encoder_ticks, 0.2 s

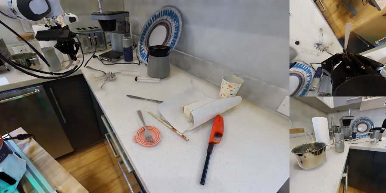R joints 7 -21 7 -140 8 133 -23, 471 134 160, 20 12 -97, -53 85 -1, 8. Camera 71 -605 410, 68 47 -56, 56 -83 -2
2133,1808,2125,453,2141,3567,1781,8

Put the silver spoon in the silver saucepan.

2174,1806,2142,479,2159,3525,1744,0
